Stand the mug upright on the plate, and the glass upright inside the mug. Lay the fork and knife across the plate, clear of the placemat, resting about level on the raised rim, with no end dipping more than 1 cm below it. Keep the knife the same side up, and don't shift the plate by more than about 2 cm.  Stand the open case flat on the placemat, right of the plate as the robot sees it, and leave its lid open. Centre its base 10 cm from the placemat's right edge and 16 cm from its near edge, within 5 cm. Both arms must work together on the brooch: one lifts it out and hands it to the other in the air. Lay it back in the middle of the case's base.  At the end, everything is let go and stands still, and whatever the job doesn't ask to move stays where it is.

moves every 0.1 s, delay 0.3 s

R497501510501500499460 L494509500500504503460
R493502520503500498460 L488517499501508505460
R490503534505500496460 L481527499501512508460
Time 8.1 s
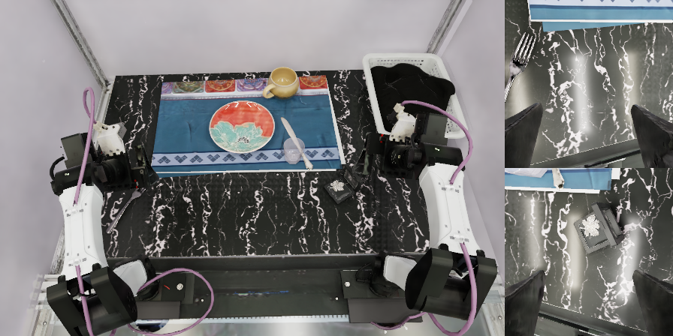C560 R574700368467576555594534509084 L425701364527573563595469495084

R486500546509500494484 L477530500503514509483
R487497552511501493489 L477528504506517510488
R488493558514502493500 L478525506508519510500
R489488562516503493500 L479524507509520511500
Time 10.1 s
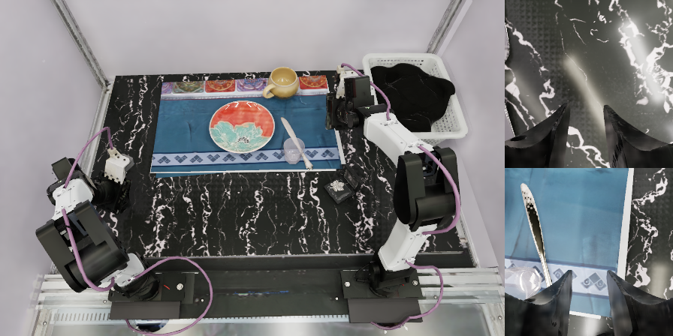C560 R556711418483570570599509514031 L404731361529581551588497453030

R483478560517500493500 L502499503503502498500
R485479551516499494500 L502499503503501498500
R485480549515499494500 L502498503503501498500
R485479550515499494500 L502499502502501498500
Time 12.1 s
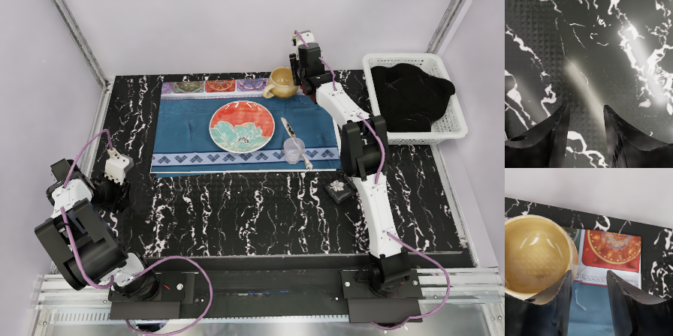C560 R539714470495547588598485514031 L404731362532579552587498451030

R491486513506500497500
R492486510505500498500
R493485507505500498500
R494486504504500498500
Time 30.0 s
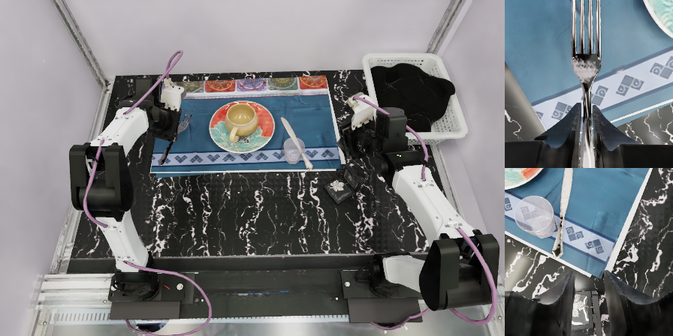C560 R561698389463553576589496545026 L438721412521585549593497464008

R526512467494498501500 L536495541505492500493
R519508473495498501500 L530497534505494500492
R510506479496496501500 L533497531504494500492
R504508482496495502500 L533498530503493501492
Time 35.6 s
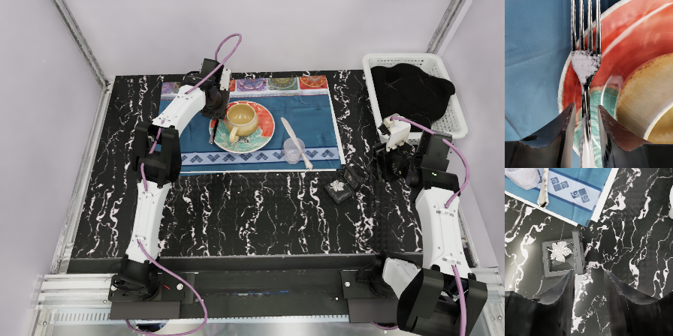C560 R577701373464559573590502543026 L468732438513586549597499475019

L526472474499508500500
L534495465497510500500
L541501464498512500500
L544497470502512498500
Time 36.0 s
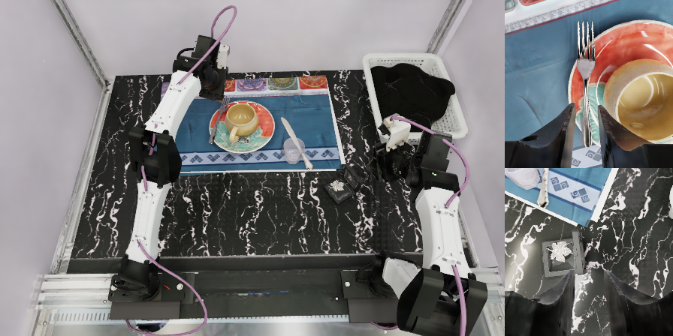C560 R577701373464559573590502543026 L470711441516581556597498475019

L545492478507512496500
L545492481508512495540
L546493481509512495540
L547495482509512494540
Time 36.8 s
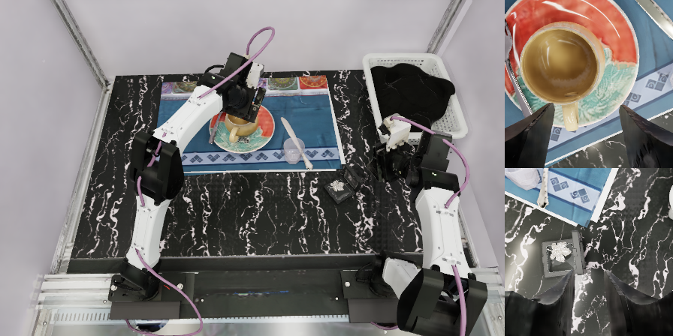C560 R577701373464558573590501543026 L493710421528581552589498455067

L547498480509512494500
L546500479508512494500
L534499487507509495500
L531500490507508495500
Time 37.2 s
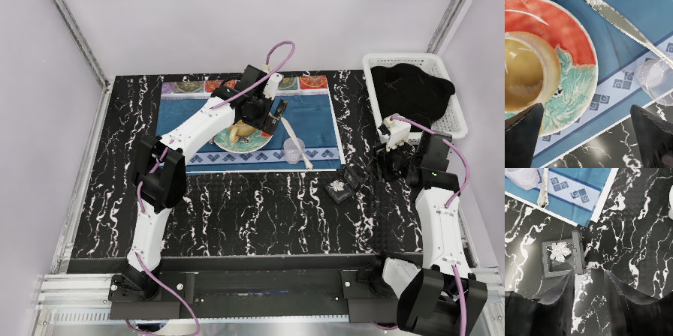C560 R577701373464558573590501543026 L506711414536577552584498445083

L527501491506507496500
L526503490506507496500
L524503491505507496500
L524503490505507496500
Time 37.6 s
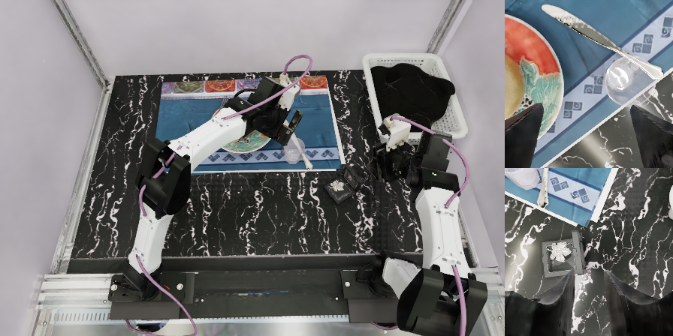C560 R577701373464558573590501543026 L516712408543574552578498438083

L519501493505506497500
L516501495504505497500
L514501496504504497500
L514502496504504497500
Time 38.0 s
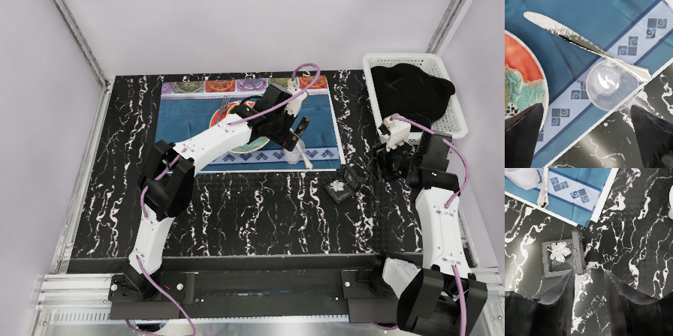C560 R577701373464558573590501543026 L521713405546572552575499434083

L514504494503504497500
L514504494503505497500
L513503495503504497500
L511502496503504498500
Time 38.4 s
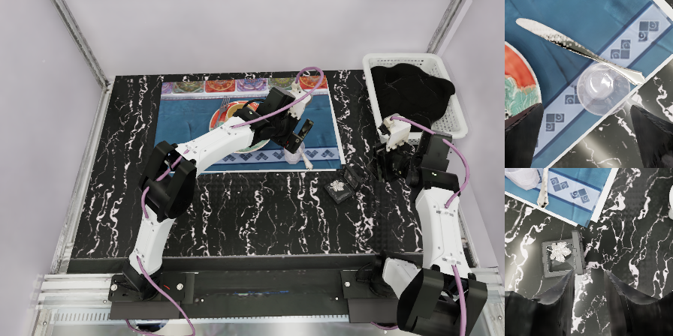C560 R577701373464558573590501543026 L523713404548571552574499433083

L509501497502503498500
L508501498502503498500
L507501498502502498500
L507501499502502498500
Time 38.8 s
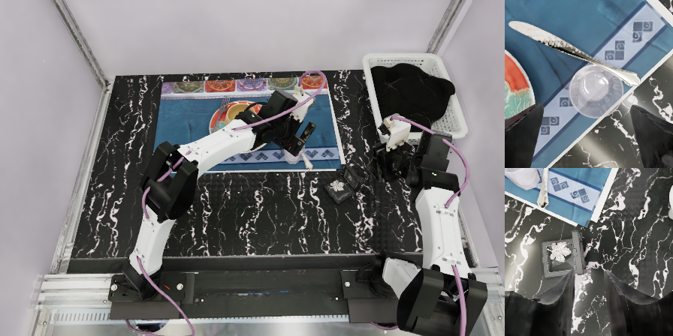C560 R577701373464558573590501543026 L525714403549570552573499431083

L507501499502502498500
L506501498502502498500
L504501498
L502500499
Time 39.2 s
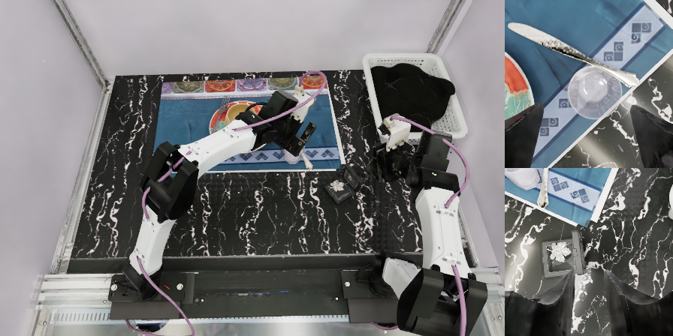C560 R577701373464558573590501543026 L526714403550569552572499431083

L501497500
L501495501
L500496501
L499497500
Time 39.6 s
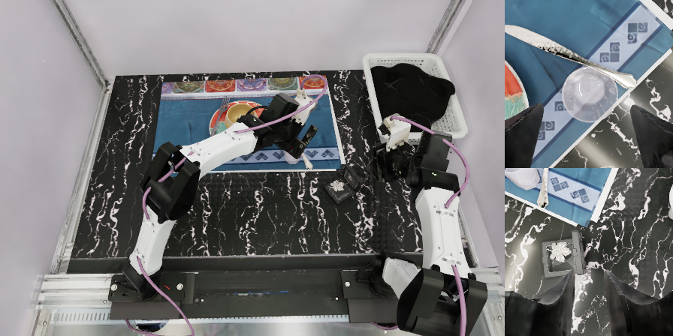C560 R577701373464558573590501543026 L527716402551569552571500430083

L499499500
hold
hold
hold
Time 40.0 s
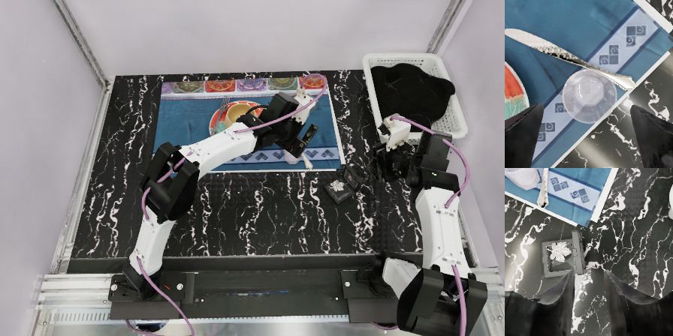C560 R577701373464558573590501543026 L527715402552568552571499430083

hold
L502509502
L504517503
L504517503
L506523503
L505529503498500502500
L506534502497500503500
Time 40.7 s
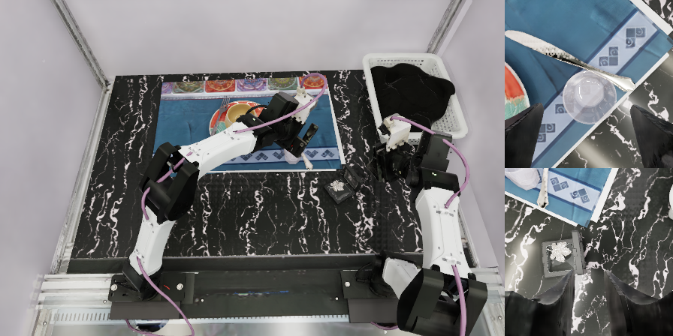C560 R577701373464558573590501543026 L528714403553567553571499430083

L505538502497500503500
L504538501496500504500
L504537501497500504500
L504536500497500504500
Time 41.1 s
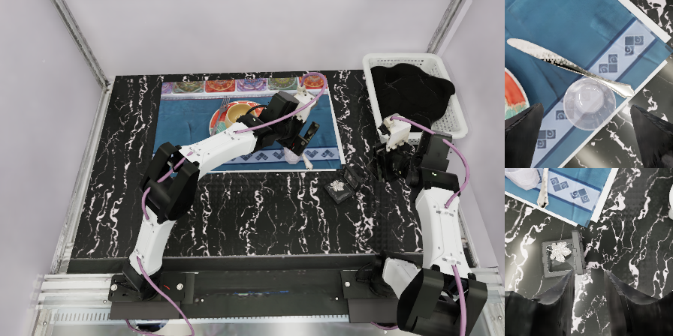C560 R577701373464558573590501543026 L529714404554565554571499430083

L504536501497500503500
L504538501497500504500
L503537500496500504500
L501535499496500504500
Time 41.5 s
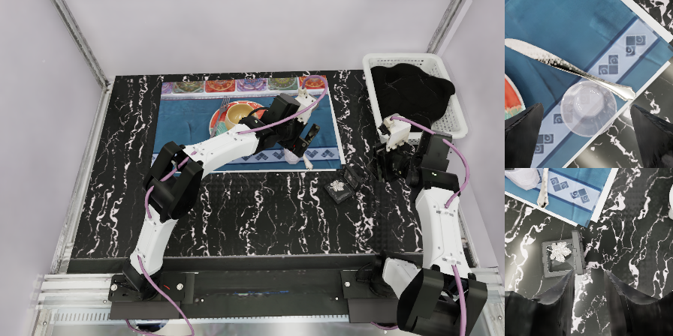C560 R577701373464558573590501543026 L530716404554565554571499430083

L501532499496500504500
L501528499497500503500
L501528499497499503500
L501529499497500503500
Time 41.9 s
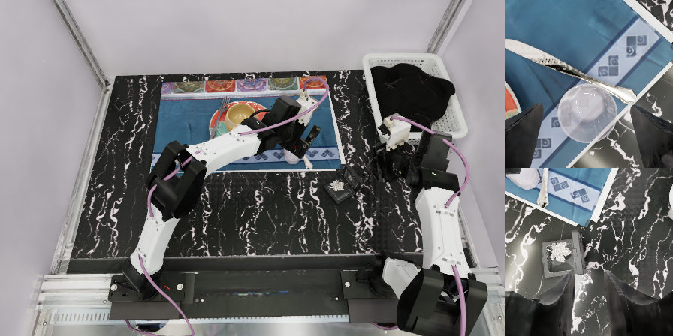C560 R577701373464558573590501543026 L531719405554565554571499429083

L500528498496499504500
L498521498497499503500
L498509498
L499498500
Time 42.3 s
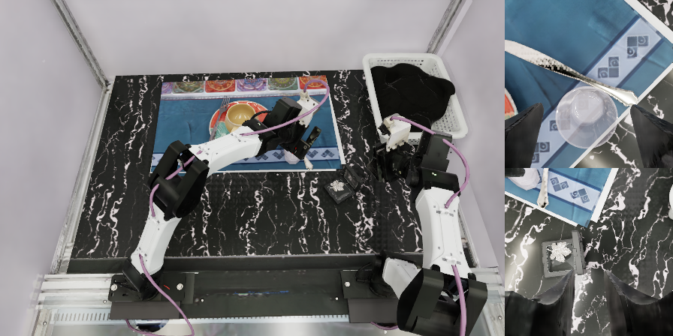C560 R577701373464558573590501543026 L531722405553566553571499429083

L500494501
L500493501
L501493501
L501493501
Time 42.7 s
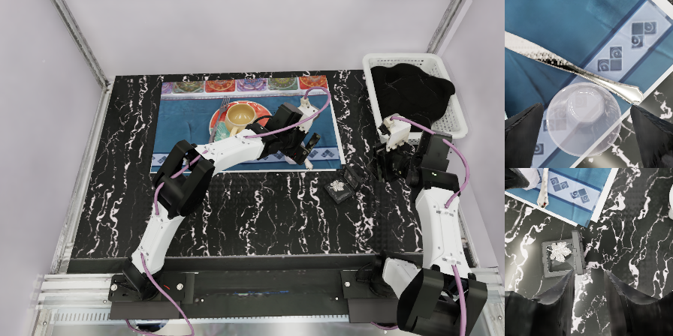C560 R577701373464558573590501543026 L531727404552569551571499429083

L500494501
L500494501
L501494501
L500494501
L500494501
L500494501
L500494501
L500494501
L501494501
L500495501
L501495501
L501496501
L500497501
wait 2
L500499500500500500471
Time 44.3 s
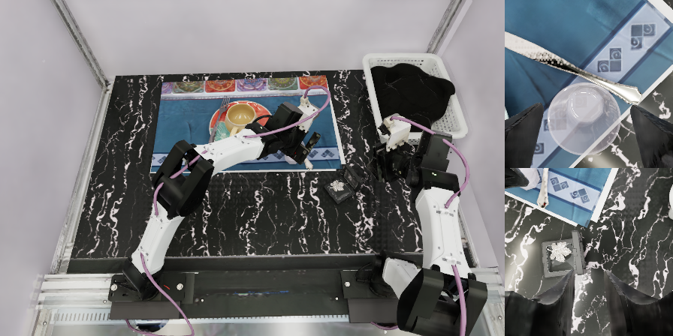C560 R577701373464558573590501543026 L531726404552568551571499430083

L500499500500500500471
L500499500500500500478
L501499500500501500492
L501499500500501500492
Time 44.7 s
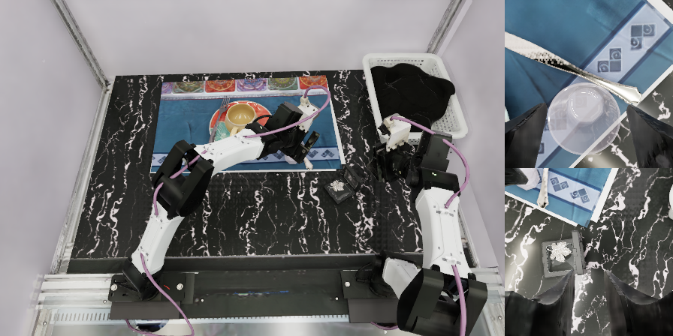C560 R577701373464558573590501543026 L531726404552568552571499430069

L501499500500501500492
R493504507499500499500 L492497498
R486509514498501499500 L482494497
R478514524497501498500 L479488496
R474517530497502498500 L479483496
R476517531498504498500 L482480502
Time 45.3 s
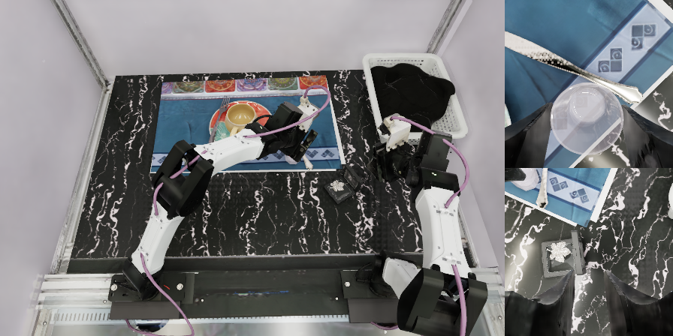C560 R577701374464559572590501543026 L530726404552568552571499430063

R477515533499506498500 L485474504
R477512535500506497500 L486470503
R476510538500506497500 L489464503499500502490
R475507541501506497500 L485459512500498500490
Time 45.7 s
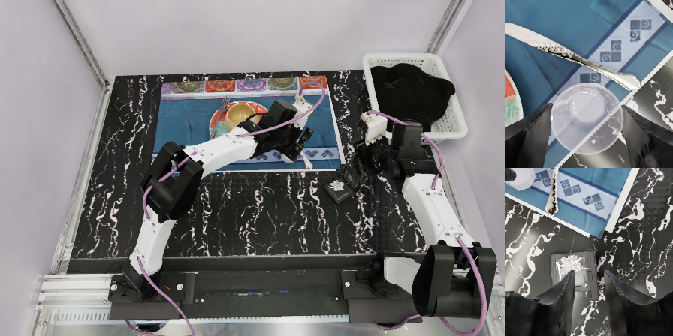C560 R567708380463564567589503545026 L527720402552567552571499430063

R475500545503506498500 L479455521501495499490
R473497547505506498500 L470459526501493499490
R481492536505505499500 L473473522500494500490
R480494535505504499500 L471481523499493501490
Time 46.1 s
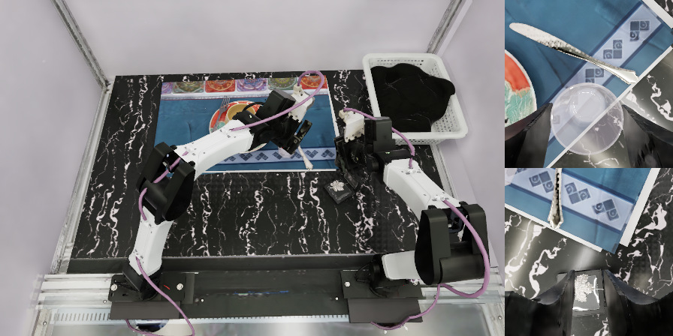C560 R559718387467571562590504543026 L524711403551569552572499430063

R479496535504504499500 L471485523499493501490
R472499541503503499500 L468483528499492501490
R477498533503503499500 L473487526500493500490
R477499532503503499500 L470492529500492501490
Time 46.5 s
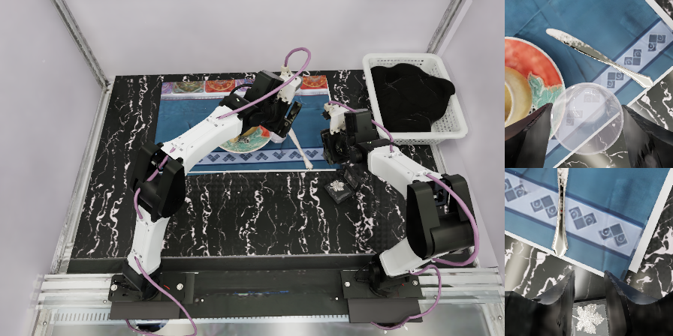C560 R552721396470572562591503541026 L517702410548568556577499436063

R477498533503504499500 L470499529498492502490
R471500539502503499500 L467500532498491502490
R476499531502502499500 L474504529498493502490
R481499525502502499500 L472513530497492502490
